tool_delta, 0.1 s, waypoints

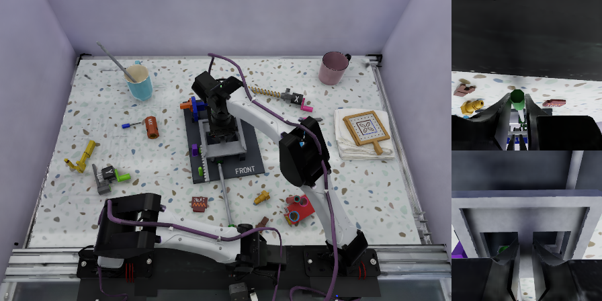R -10 893 533, -4 97 25, 99 -1 16, 16. L 23 918 228, -4 97 25, -98 0 -18, 18. Camera 949, 0 88 48, 100 0 0

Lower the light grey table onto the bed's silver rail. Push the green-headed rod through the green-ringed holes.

R504501497504501500484 L500499500501501500482
